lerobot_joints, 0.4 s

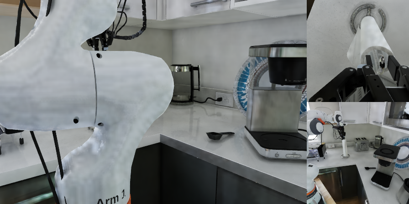R joints 43 22 -14 -72 1 100 29, 599 358 317, 12 -1 -99, 0 100 -1, 30. Camera -304 -214 312, 92 35 -18, 35 -94 0
{"j1.pos": 43.3, "j2.pos": 21.8, "j3.pos": -14.4, "j4.pos": -72.5, "j5.pos": 1.4, "j6.pos": 100.3, "j7.pos": 29.3, "grip.pos": 35}

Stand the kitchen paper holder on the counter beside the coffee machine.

{"j1.pos": 43.1, "j2.pos": 23.1, "j3.pos": -14.4, "j4.pos": -71.9, "j5.pos": 1.6, "j6.pos": 102.1, "j7.pos": 29.7, "grip.pos": 0}
